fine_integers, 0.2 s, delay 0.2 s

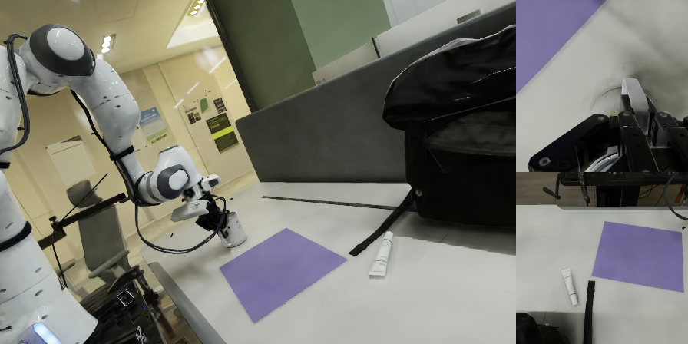R 466 226 65, 15 10 -98, -58 81 0, 15. Camera 179 -702 403, 47 86 -19, 77 -51 -39
46559,22639,6542,-9030,28283,833,1463

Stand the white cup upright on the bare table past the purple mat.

46428,22457,6622,-9033,28280,825,4805
